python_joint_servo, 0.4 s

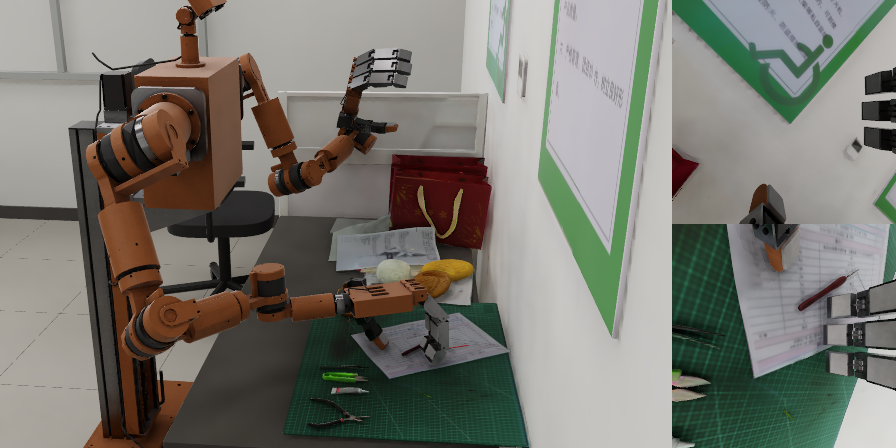R joints 117 -59 -144 -97 -57 32 85, 491 -224 16, -3 -2 -100, -82 57 1, 66, tips -136 -47 135, -168 -121 128, -145 -151 129, -120 -176 116. L joints -113 -96 -158 96 -127 -122 -66, 460 401 409, 93 2 -38, 38 -2 92, 121, tips -131 38 143, -217 178 106, -191 209 105, -162 233 93. Camera 517 -1776 866, -10 93 -34, 99 10 0
right.servo_j([2.035, -1.027, -2.508, -1.690, -0.997, 0.565, 1.481])
right.gripper.move(0.066)
right.move_thumb(-0.136, -0.047, 0.135)
right.move_index(-0.168, -0.121, 0.128)
right.move_middle(-0.145, -0.151, 0.129)
right.move_ring(-0.120, -0.176, 0.116)
left.servo_j([-1.971, -1.671, -2.749, 1.672, -2.212, -2.122, -1.155])
left.gripper.move(0.121)
left.move_thumb(-0.131, 0.038, 0.143)
left.move_index(-0.217, 0.178, 0.106)
left.move_middle(-0.191, 0.209, 0.105)
left.move_ring(-0.162, 0.233, 0.093)

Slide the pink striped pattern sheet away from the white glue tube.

right.servo_j([2.095, -0.899, -2.549, -1.676, -1.159, 0.375, 1.770])
right.gripper.move(0.064)
right.move_thumb(-0.135, -0.047, 0.136)
right.move_ring(-0.121, -0.176, 0.116)
left.servo_j([-1.974, -1.661, -2.750, 1.667, -2.213, -2.122, -1.157])
left.move_thumb(-0.132, 0.038, 0.143)
left.move_index(-0.216, 0.178, 0.107)
left.move_middle(-0.191, 0.208, 0.106)
